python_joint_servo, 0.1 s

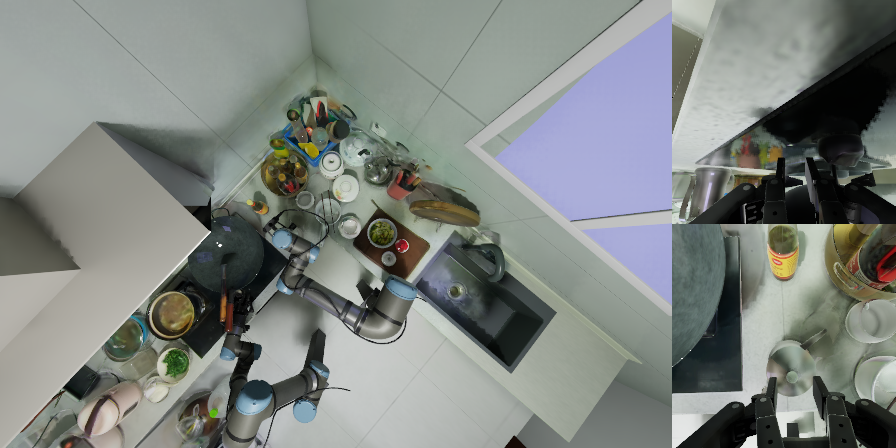R joints -75 -105 -87 -67 88 14, 655 -275 248, 21 0 -98, 0 -100 0, 40. L joints -69 -122 -126 2 39 -120, 616 170 36, 51 -62 -60, 77 64 0, 23. Camera 418 -394 1453, 7 -7 -100, -74 -67 0
right.servo_j([-1.309, -1.824, -1.525, -1.177, 1.538, 0.251])
right.gripper.move(0.040)
left.servo_j([-1.206, -2.134, -2.202, 0.030, 0.683, -2.096])
left.gripper.move(0.023)

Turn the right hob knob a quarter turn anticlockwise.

right.gripper.move(0.041)
left.servo_j([-1.190, -2.112, -2.216, 0.005, 0.676, -2.072])
left.gripper.move(0.024)
